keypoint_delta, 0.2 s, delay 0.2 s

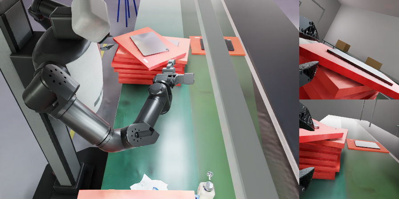R 133 769 1048, 29 40 87, 8 90 -44, 75. L -234 766 1361, 94 -1 35, 16 90 -41, 43. Camera 1013, 0 68 73, 100 0 0

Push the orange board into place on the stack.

R537474485520530496525534448 L511488471501501501488507527
